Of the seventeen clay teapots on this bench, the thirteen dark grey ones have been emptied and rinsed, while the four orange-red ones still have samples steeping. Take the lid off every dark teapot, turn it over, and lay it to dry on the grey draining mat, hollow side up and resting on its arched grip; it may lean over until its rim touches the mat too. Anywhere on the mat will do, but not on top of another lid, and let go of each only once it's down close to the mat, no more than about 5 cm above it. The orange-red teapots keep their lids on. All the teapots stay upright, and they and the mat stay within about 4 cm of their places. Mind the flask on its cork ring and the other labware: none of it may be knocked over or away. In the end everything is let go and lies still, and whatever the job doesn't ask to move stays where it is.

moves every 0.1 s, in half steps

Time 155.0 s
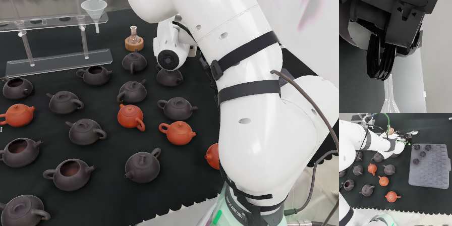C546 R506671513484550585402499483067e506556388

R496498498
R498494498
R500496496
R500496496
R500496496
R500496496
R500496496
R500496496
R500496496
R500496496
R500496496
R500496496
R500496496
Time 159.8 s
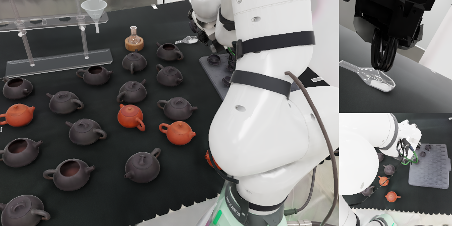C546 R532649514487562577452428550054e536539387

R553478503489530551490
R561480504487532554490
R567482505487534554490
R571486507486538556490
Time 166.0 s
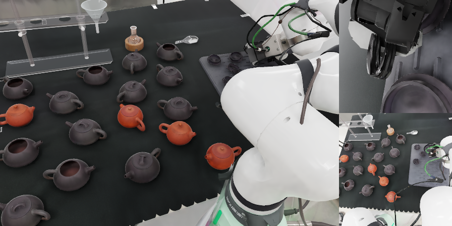C546 R597674518467560573591500542066e608574379

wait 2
R498488500
R496476500
R481448496500500498500
R467424491500498496500
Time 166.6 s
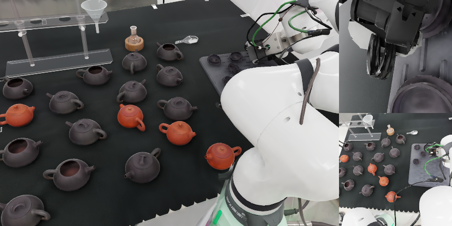C546 R597670518467560573591500542067e607571379

R438404482501490486500
R415396472501484474500
R385404459504474455500
R366414451506464441500
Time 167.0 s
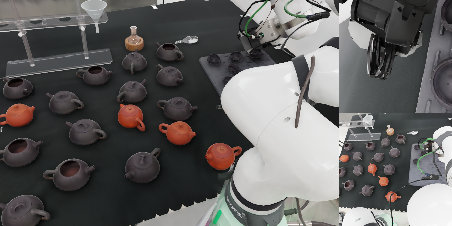C546 R584656516467561572586488550067e601557377

R352430447509454425500
R344440447512448416500
R348450449513446412500
R356454452515446410500
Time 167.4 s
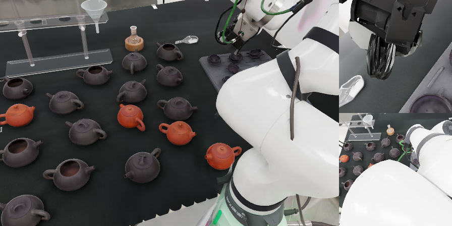C546 R560649509472568567559457568067e584540377

R367458457515448414500
R372460463516452418500
R378464468516454424500
R383468472515456430500
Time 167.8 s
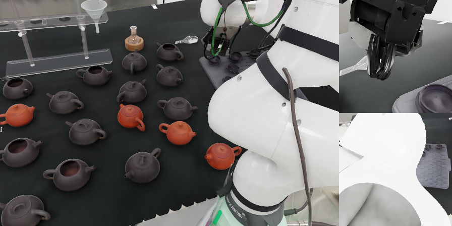C546 R540645502484573566516436575067e562529376

R385472475515458434500
R387478477516458438500
R385484477516456436500
R383488476515456432500
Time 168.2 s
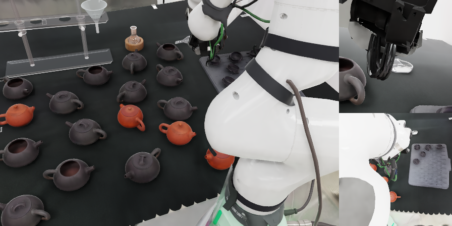C546 R524643497490573568482432571067e549526373

R375488476517454426500
R365486479518450424500
R354484485520448420500
R346486487522444419500
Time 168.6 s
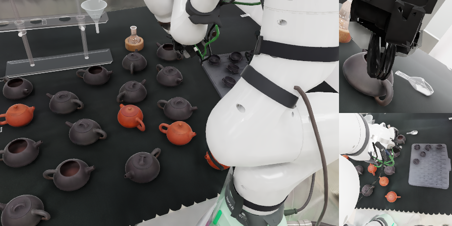C546 R502645488500571570436446555067e537525370

R340490488524444419500
R332498491524442421500
R334510493523444425500
R337522498521448430500
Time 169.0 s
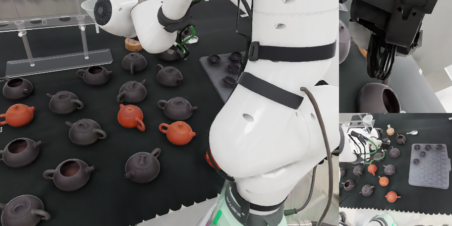C546 R481644481506564577408474529067e526526368

R356526506518456442500
R373526513515464452500
R402520522513472467500
R424510528512480477500
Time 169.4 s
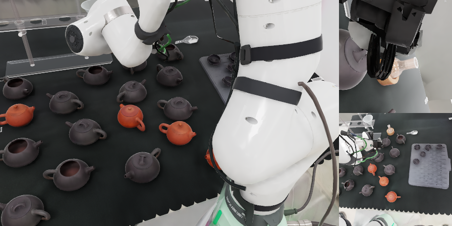C546 R466649477508560580401496513067e517531371

R447500531511486487500
R459494532511490493500
R465490532512492497500
R467488529512492497500
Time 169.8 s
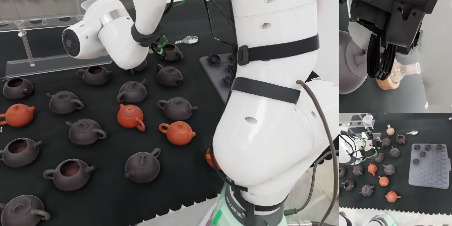C546 R464650478508559580401499511067e515533372

R467490527510494497500
R467490527510494499500
R470494523508496499500
R478500516506496499500
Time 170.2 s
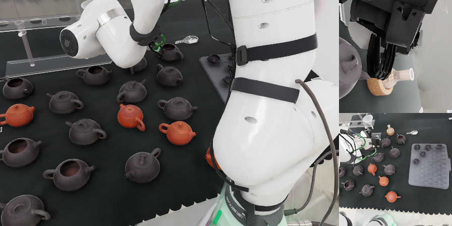C546 R461648480506557582400500508067e514534373

R487502509
R496502502
hold
R504496498
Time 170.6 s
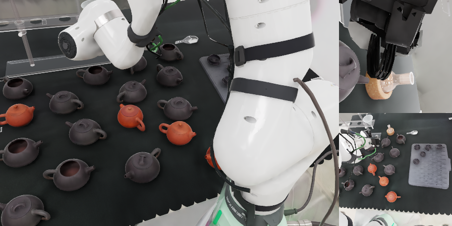C546 R459649481506556583400500507067e513535374

R504494498
R504494498
R504494498
R504496498
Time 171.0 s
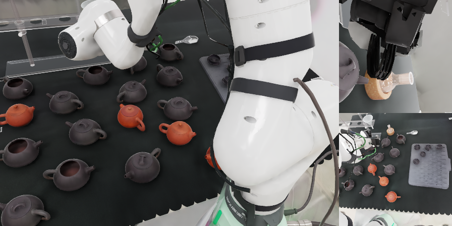C546 R459649481506556583400499508067e513535374

R504496498
R504496496
R504496496
R504496496
R504496496
R502498496
R502500496
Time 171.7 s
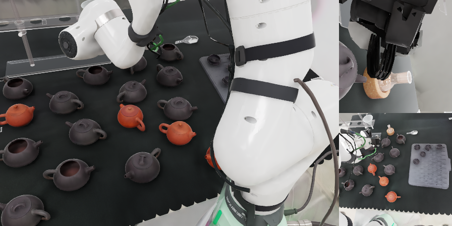C546 R460649481506555583400499508067e514535373

hold
hold
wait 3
R505508506
R511514509
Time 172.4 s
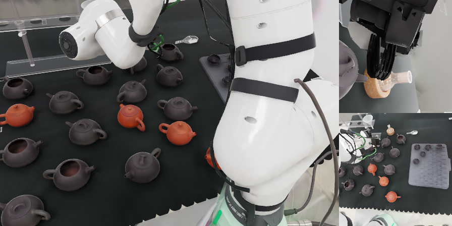C546 R460649481506555583400500507067e514535373

R526534523504500500500
R540554534506500499500
R547578548508502499500
R548598557508502499500
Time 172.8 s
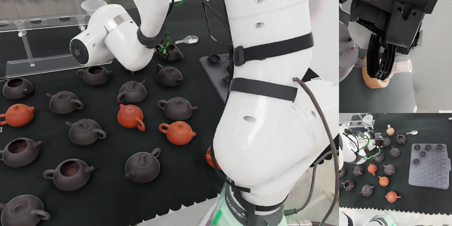C546 R467653485506552585400500507067e513537376

R536602559506502501500
R522596558
R505582552
R496568545
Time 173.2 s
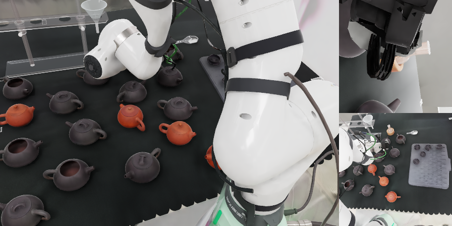C546 R472665490506550587400500507067e511544382

R494550537
R493540529
R496530524
R496522521
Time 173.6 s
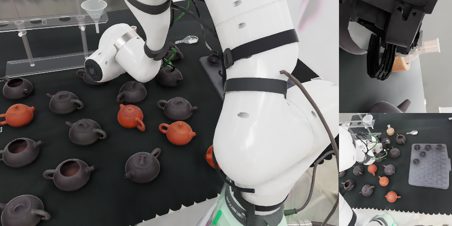C546 R471669492506550587400500507067e510548384

R498518518
R498518518
R500518516
R500518516
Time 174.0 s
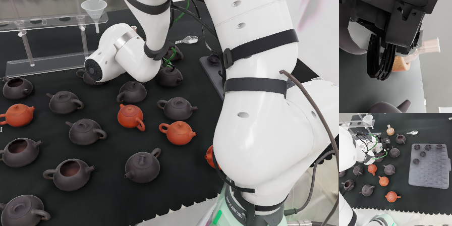C546 R471669492506550587400499507067e509548384

R499518514
R499514510
R497510506
R496504500
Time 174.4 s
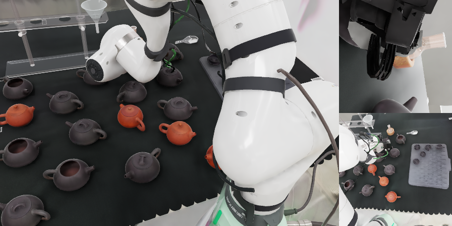C546 R471671494506550586400499508067e509550386

R496498498
R498496496
R500494496
R502496496
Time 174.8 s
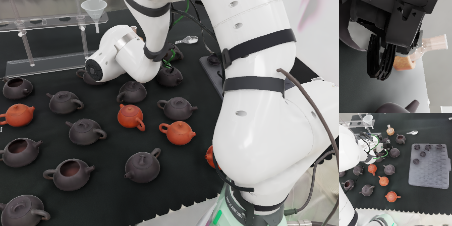C546 R470672494506550586400498508067e509551386

R504496496
R504496496
R504496496
R504496496
R504496496
R504496496
R504496496
R504496498
R504496498
R504496498
R502496498
hold
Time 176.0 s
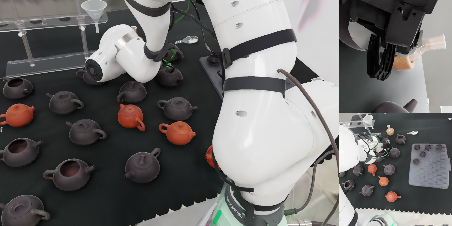C546 R471671494506550586400499507067e510550386

hold
hold
hold
hold
R500502500502500500466
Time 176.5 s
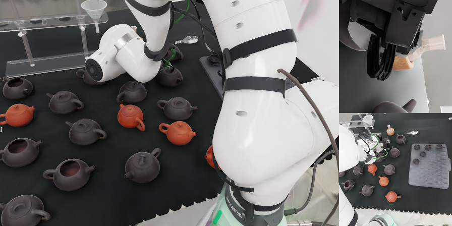C546 R471671494506550586400499507064e510550386

R500502500502500500466
R500502500502500500474
R498502502500500500484
R498502502500500500484
R498502502500500500484
R498494502
R498486502
R498468502
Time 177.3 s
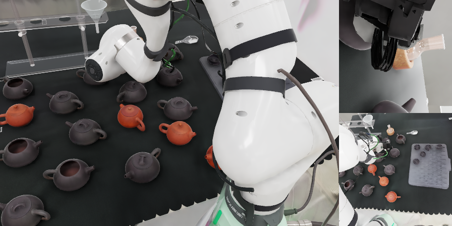C546 R471671494506550586400499508054e510550386

R500448502
R506430499500502502490
R514418497499504506490
R529422493494514519490
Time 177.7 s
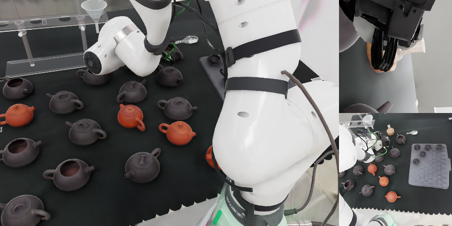C546 R471662495506548588400498508054e512545383

R541430490487522531490
R557442490481532550490
R567448491480538564490
R584454494480546576490
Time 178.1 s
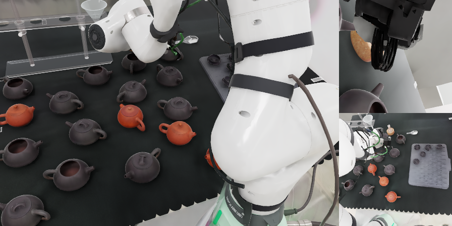C546 R479653495508556583405478524053e520537380

R594458493480552584490
R602464492481554588490
R606468493483556588494
R610474493483556586500
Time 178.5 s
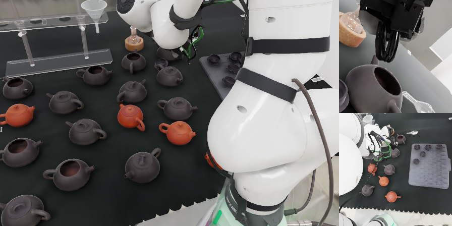C546 R495649496503567574431447550037e531531378

R500500500500500500500
R500500500500500500500
R470504497501496494500
R476502502
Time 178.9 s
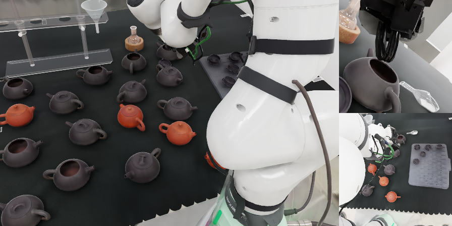C546 R498649495502568574433446551037e534529376

R495502509500506504500
R501502510500506504500
R499502510500506504500
R499502510500506504500
R499502510500506504500
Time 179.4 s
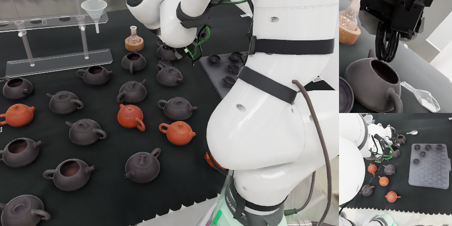C546 R497649494502568573434446552037e534529376

R499502510
R497502508
R497502506
R494502505
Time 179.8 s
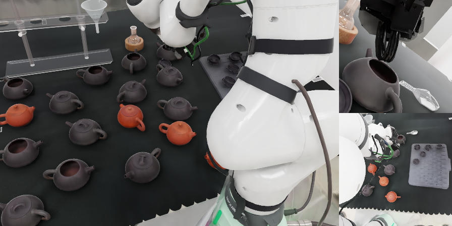C546 R498649495502568574436445553037e533530377

R496502502
hold
hold
hold
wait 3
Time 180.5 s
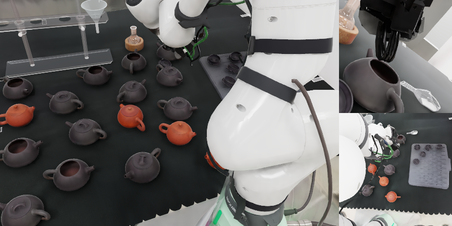C546 R497649496502568574436445553037e533530377

R498498500498496498539
R498500504494494499539
R497502506485486493530
R495504511479478490516
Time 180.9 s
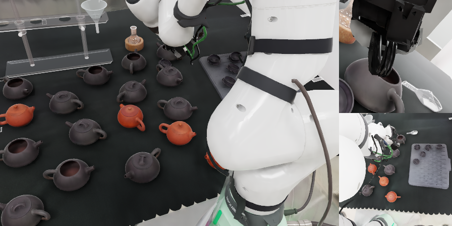C546 R497649496502570571433447553064e533530377

R495506513471470487510
R498508516466464485507
R498512516462460486505
R497514514460458486500
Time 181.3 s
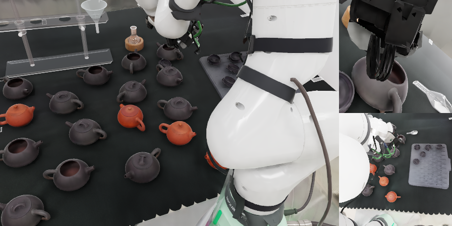C546 R496649497497581559421461548068e534531379

R495516515460458484500
R495516515458458482500
R493516515458456480500
R492516517456456482500
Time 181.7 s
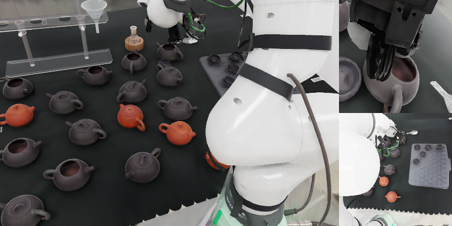C546 R496650498494590543411476539068e536534383

R492518519458458484500
R494518521462462486500
R494518521471472489500
R496518521479480494500
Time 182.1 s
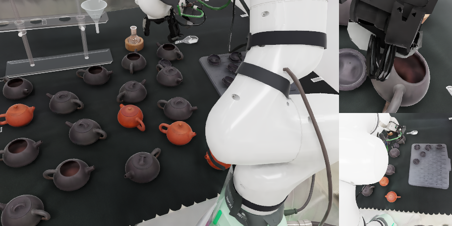C546 R495653501497597523403491523068e536541389

R497512514486488497500
R501506508490492499500
R502500504494496501500
R502496502494496501500
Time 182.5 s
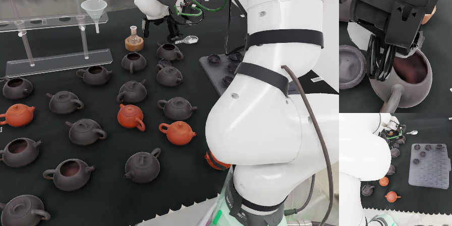C546 R494654502497598520402493520068e535544392

R502494500
R502496500
hold
hold
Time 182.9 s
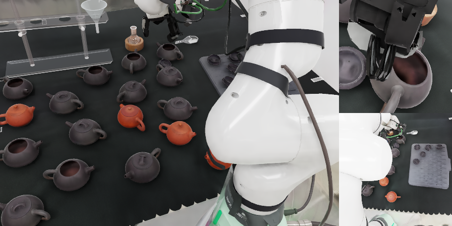C546 R495654502497598519402493519068e536544392

hold
hold
hold
hold
